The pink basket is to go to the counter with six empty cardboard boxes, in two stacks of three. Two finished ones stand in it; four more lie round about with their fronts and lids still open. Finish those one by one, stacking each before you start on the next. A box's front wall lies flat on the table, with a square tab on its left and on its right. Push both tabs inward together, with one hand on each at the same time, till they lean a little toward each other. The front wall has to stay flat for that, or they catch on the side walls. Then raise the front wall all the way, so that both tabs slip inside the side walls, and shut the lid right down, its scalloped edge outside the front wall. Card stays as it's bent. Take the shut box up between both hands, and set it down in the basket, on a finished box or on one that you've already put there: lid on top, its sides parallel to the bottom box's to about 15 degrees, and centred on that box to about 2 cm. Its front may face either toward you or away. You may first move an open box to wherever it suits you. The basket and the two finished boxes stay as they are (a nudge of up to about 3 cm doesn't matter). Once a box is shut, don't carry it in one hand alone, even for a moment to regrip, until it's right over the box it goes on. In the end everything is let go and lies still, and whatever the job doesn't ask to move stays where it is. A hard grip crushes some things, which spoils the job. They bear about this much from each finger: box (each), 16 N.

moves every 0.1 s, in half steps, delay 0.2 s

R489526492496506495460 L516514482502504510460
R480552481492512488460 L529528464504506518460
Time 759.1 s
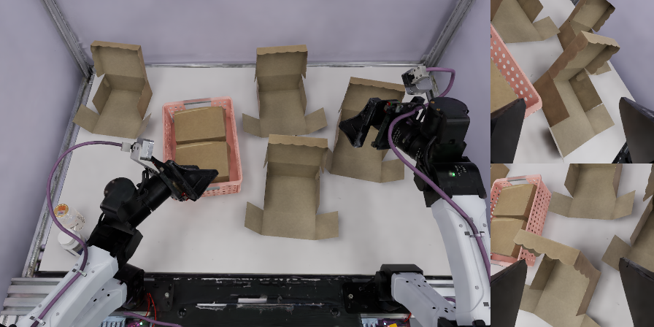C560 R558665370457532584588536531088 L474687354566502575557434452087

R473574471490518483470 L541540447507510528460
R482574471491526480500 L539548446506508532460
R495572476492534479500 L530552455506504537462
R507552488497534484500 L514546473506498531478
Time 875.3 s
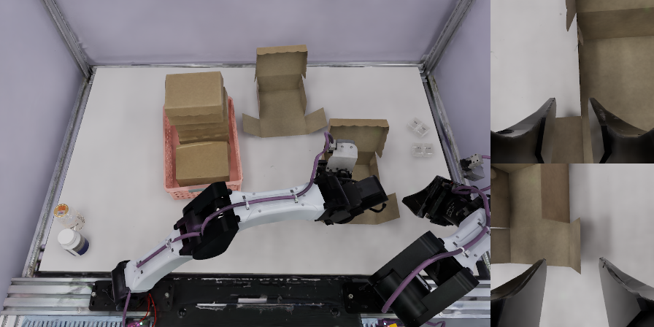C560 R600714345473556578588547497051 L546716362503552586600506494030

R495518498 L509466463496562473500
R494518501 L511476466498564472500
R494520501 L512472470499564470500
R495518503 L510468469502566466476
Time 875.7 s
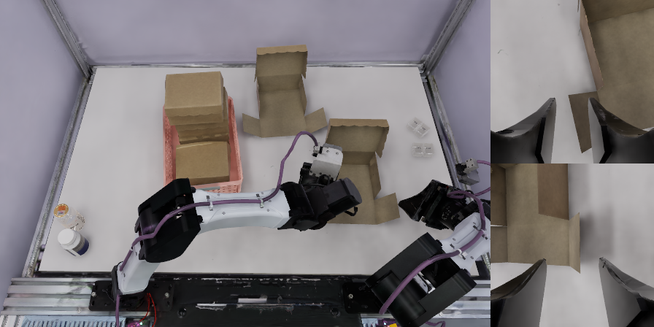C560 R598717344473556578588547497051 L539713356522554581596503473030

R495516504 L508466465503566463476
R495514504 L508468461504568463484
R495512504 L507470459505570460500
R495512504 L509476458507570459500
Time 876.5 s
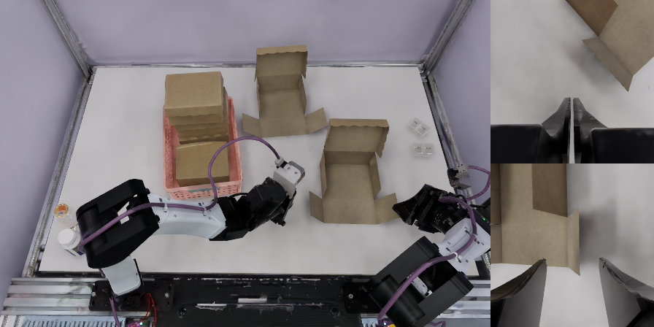C560 R596722344473556578588547497051 L526725349563552557572488432002

R499508503 L550496479509530476500
R499506503 L538506482505524482500
R499506503 L531502485506518484500
R499504503 L529496486504516485500
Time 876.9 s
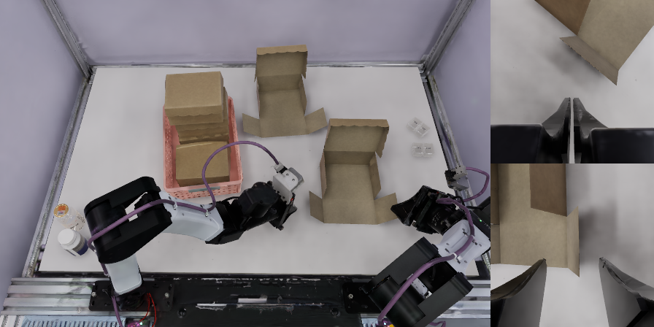C560 R596723344473556578588547497051 L529728347574545549561484423002

R497504504 L524494486505514487500
R497504504 L524496486503514488500
R497506504 L522498485504512489500
R499504503 L521500483502512490500
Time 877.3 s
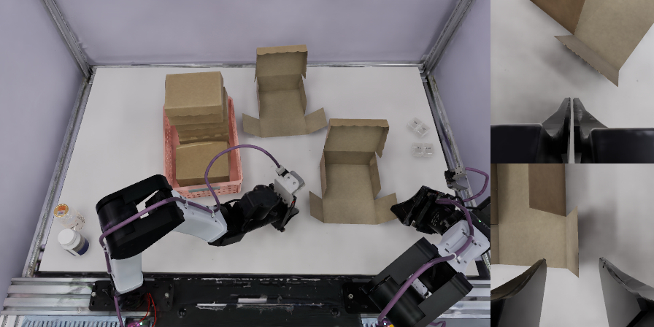C560 R595723344473556578588547497051 L531731347576543548560483422002

L521496483502512490500
L517488485502512490500
L516486486502512490500
L516484486502512490500
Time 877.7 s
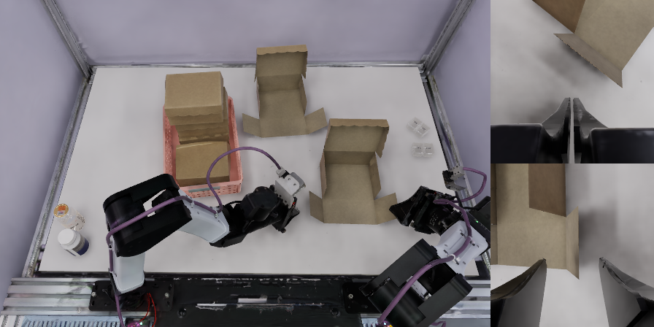C560 R595724344474556578589546497051 L531733347576543548560483421002

L516484483502512490500
L516486483503512492500
L513488485501510493500
L510492489502508495500
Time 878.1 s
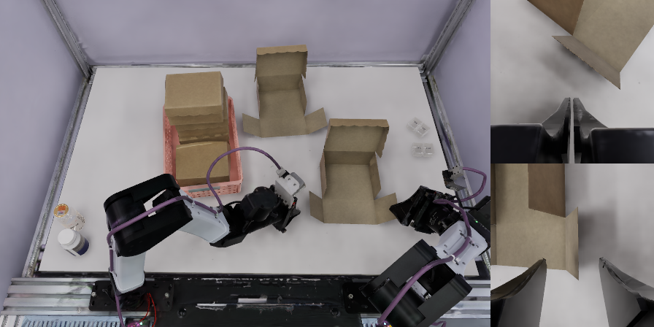C560 R595724344474556578589545497051 L532732347577542548559482421002

L506496490501506497500
L504498494
hold
hold
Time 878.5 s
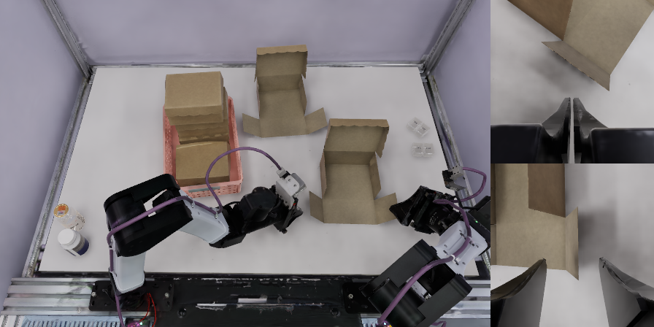C560 R595724344474556578589545497051 L533731346580539545555481419002

hold
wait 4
R494514501499500498500 L512500501
R489526501498502496500 L525500501
R481528502499502483467 L541496503
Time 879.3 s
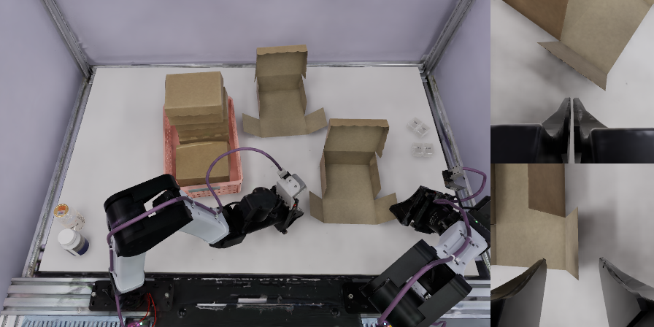C560 R595724344474556578589545497051 L534731345581539545554481418002

R480518505500502471467 L557488508
R484500508502504457476 L559474512
R489492510501506451500 L549470514
R492494506498512450500 L540476514500494500500
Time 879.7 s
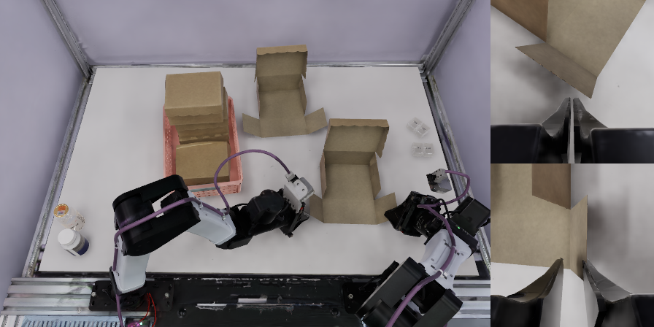C560 R589728344476559577593538500019 L539732344582540542552482417002

R495500503497516451500 L537482513498494501500
R499508498494520450500 L541486512498494501500
R505510497493524448500 L540488510498494501500
R512512497495526447500 L542486509497492499500
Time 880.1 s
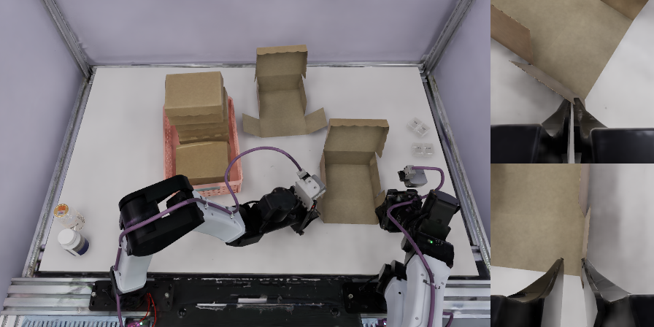C560 R582726345486560579599512508018 L545729344582539542551482416002

R518514496498530444500 L543486511497492499500
R524512500501532442500 L544484513497492499500
R526508503505532440500 L544484513496492497500
R536498510508532456500 L530484512496492497500
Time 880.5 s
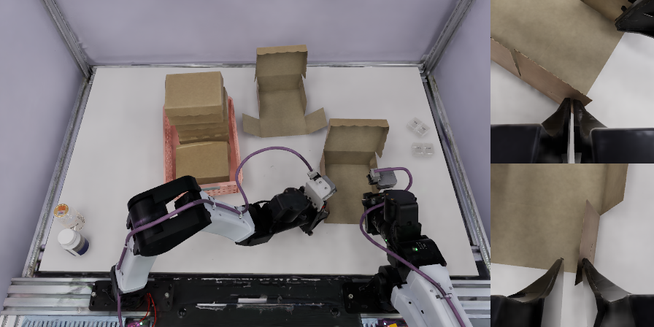C560 R576729344498564577599488512018 L550729343582540542551483416002

R540486514513532472500 L519486511496492497500
R539476517518528487500 L488474512498496496500
R529476515517522494500 L465458514497502495500
R523480511514514496500 L449438528497510493540
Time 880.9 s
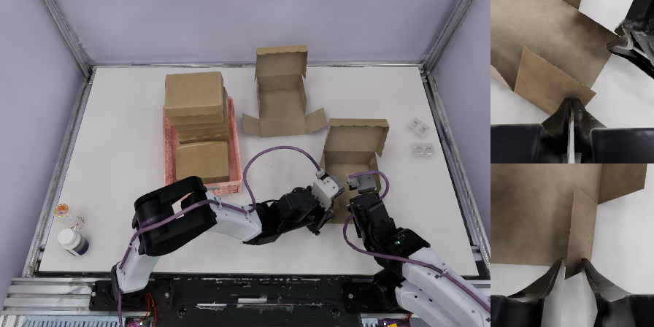C560 R576732343515565575594468509018 L554729343582540541551483416002

R522484509510512498500 L441414539497518488540
R521486508507510497500 L447394552499522485540
R518490505505508496500 L459402555501528484527
R512492506503504496500 L468422550499534489522
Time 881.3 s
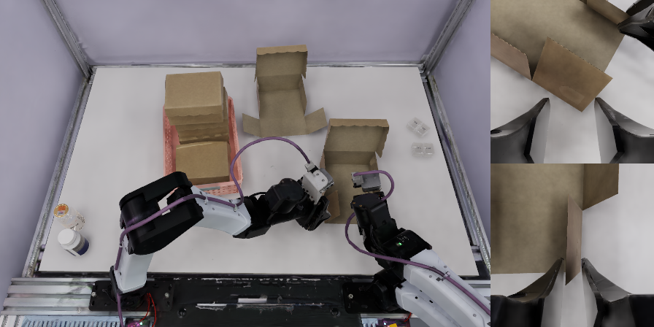C560 R578730344519561577595468502018 L547724347583540538548480415043

R509492505 L475438550498536492510
R509492505 L487434561499536489500
R509492505 L499422569502536486500
R506494504 L505428571502536486500
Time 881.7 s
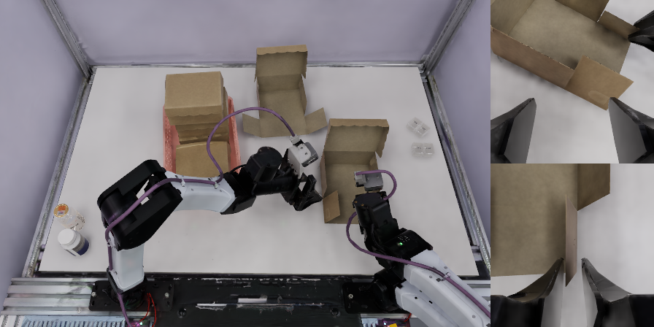C560 R579730344521560577595468500018 L540716358589536528538477410067

R504494505 L507452570501536488500
R502496504 L507470570498536490500
R501496502 L508476569498536490500
L518474567497536488500
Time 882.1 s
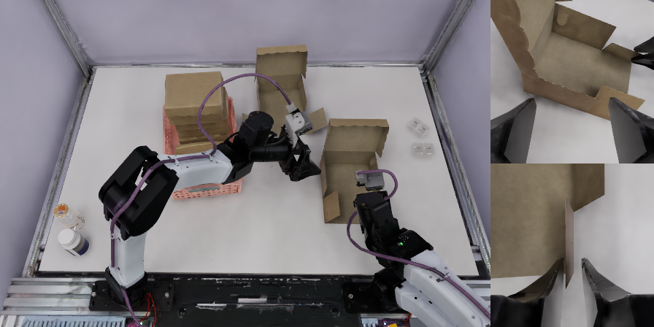C560 R580729345522560577594467499018 L541706371594528517524477406067

L525472557498534487500
L529472546499530489500
L523478534498526490500
L511482519497520495500
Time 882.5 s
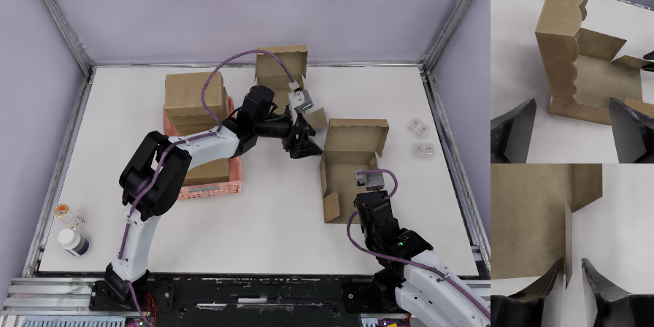C560 R580729345522559577594466499018 L546704385598521503508477403067

L512484507496514497500
L512486503496508500500
L518484505
L516488506
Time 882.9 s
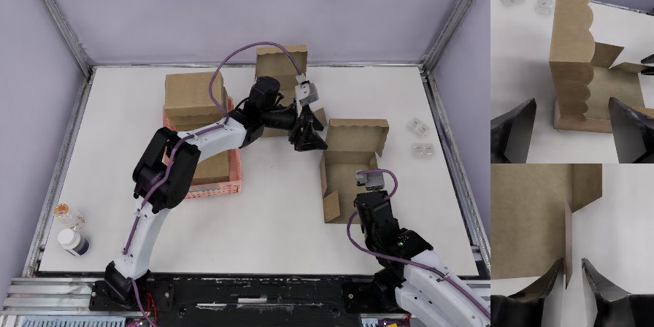C560 R580729345522559577594466499018 L549704386598519496501476403067

L517490503
L520490500
L522490500
L521488501
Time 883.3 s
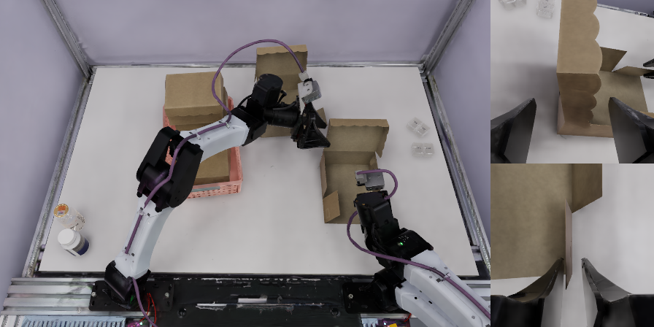C560 R580729345522559577594466499018 L551703388598519495500477403067

L514488502
L507490506
L503490505
L503488507
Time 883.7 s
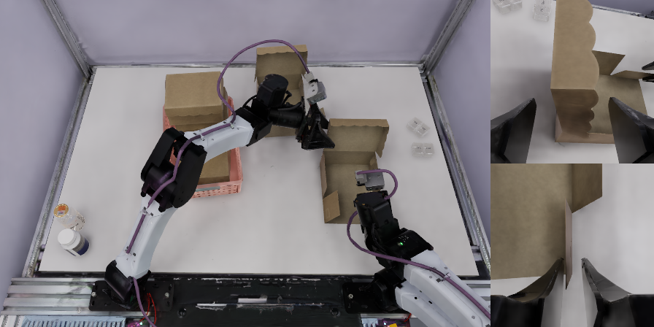C560 R580729345522559577594466499018 L553703387598518494498477403067

L503488507
L503488507
L501490506
L500496504
hold
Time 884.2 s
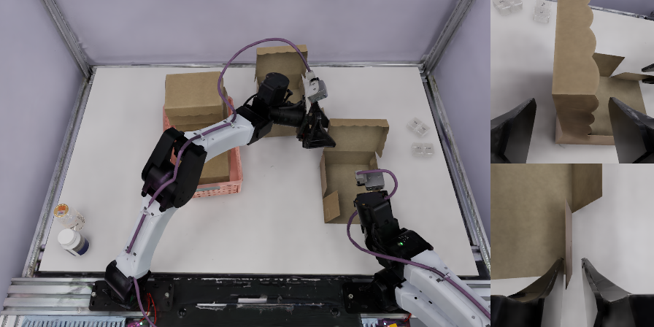C560 R580729345522559577594466499018 L554702387598518494498477403067

hold
hold
hold
hold
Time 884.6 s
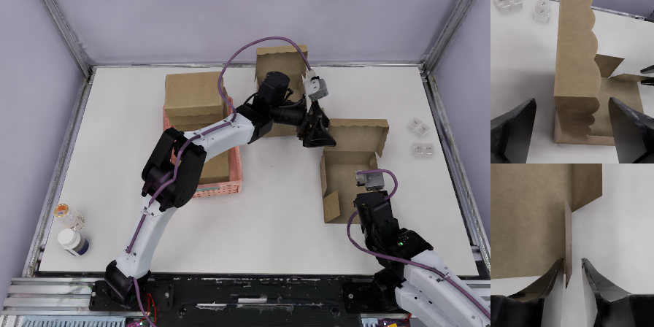C560 R580729345522559577594466499018 L554702387598519494499475403067

R501498502500500500487 L498498501502502499460
R499498503500500500487 L500498500502502499460
R498498501500500500492 L500498500502502499467
L498500501502502499494
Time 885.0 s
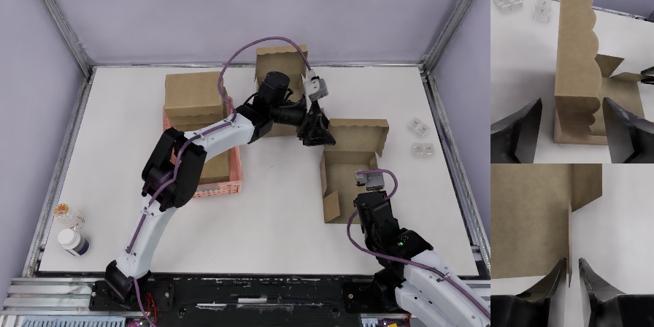C560 R580729345522559577594466499008 L554702388598519494499475403043

hold
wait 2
R502496508493498499500 L499500498501502497506
R502492519485494501500
R499484531473488504500
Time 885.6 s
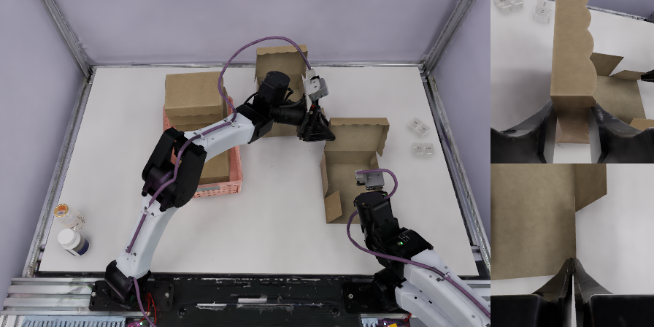C560 R580729345522560577594466499002 L554702388598519494499475403027

R495480540468482506500
R488480545464476508500 L498502496
R483484548463472511500 L497504495
R481490549465472514500 L498506492
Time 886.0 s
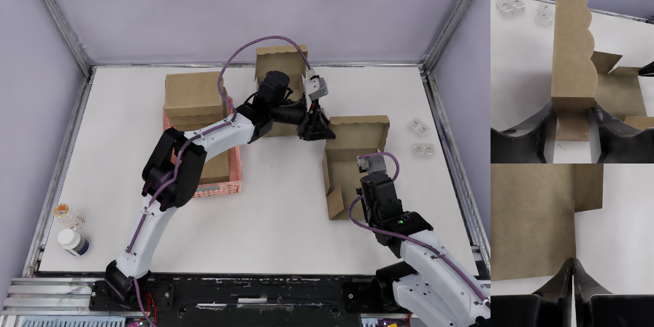C560 R582726349523570568594466503002 L554701388598518495499476403027

R480494547468474517500 L499508489
R479500539475478516500 L501508488
R477500531482482517500 L501508488
R478502519492486515518 L502508490
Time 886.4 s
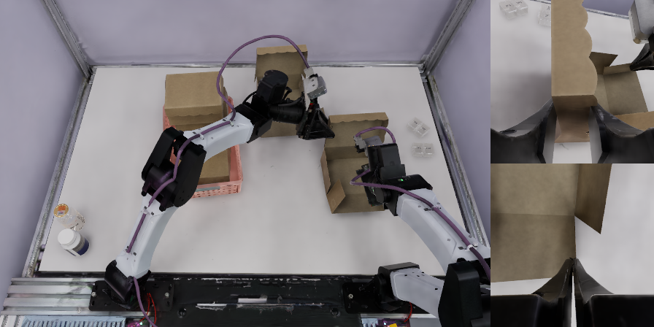C560 R583725356517584552594471517002 L554701389598518495500477403028

R479502512498488514518 L502508490
R480504505501490511513 L501506493
R484502503502492508500 L502506499
R488500503502494508500 L500504504
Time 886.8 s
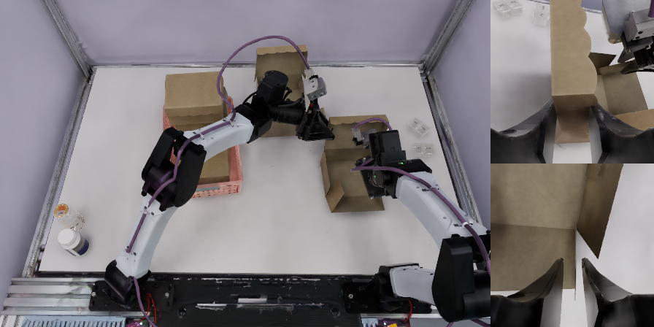C560 R582725359511587547594476522019 L554701388598517492497476403028

R488500503502494508500 L501502506499494503500
R491500504501494506500 L500500509
R489488476511504510500 L500500509
R488474451521512517500 L499500507
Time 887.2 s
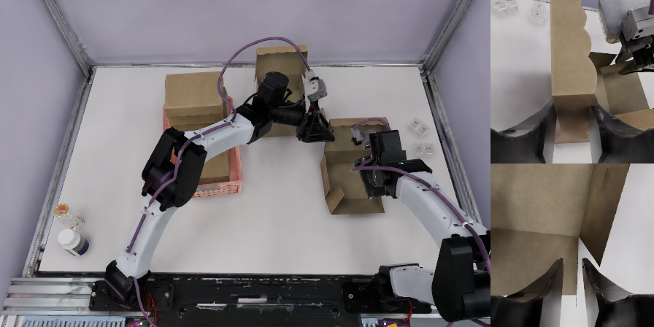C560 R580725359508588547595479524019 L554702387598517492496475403028

R485480421527518520500 L499500507
R483498399525522524500 L501500506
R483524398513522523500 L500500504
R477556400507522523500 L500498504
